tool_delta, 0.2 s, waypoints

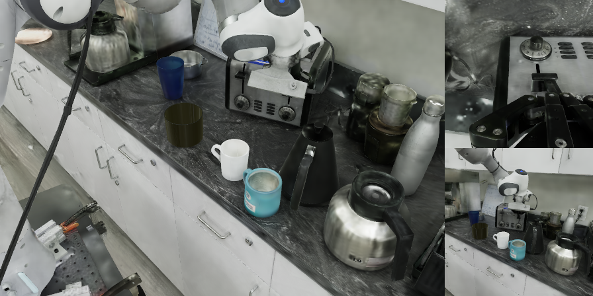R 172 580 932, 17 87 47, -92 -2 38, 0. Camera 925, 0 65 76, 100 0 0

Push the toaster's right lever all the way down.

R518492539503500500500
